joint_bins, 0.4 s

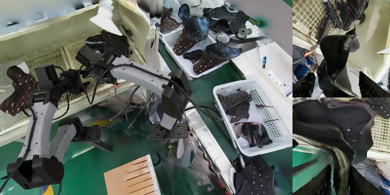R joints 60 90 83 -56 16 21, 233 71 268, 46 23 -86, 55 -83 7, 26. L joints 8 39 34 -36 33 -86, 238 167 248, 69 -46 -55, 63 2 77, 60. Camera -174 -110 880, 42 -1 -91, -4 -100 0

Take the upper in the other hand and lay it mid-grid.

128 128 128 128 128 128 0 120 135 124 141 121 122 162
